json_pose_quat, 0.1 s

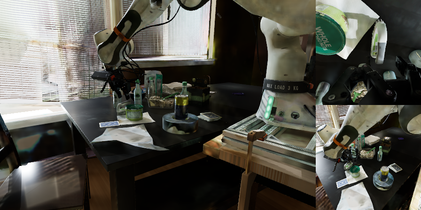R 683 191 94, 6 -35 -93, 99 16 0, 55. Camera -184 778 309, 70 -67 -24, -70 -72 0
{"arm": {"position": [0.683, 0.191, 0.094], "rotation": [0.140, 0.639, 0.747, -0.117], "gripper": 0.055}}

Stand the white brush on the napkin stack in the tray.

{"arm": {"position": [0.680, 0.191, 0.083], "rotation": [0.140, 0.639, 0.748, -0.117], "gripper": 0.056}}
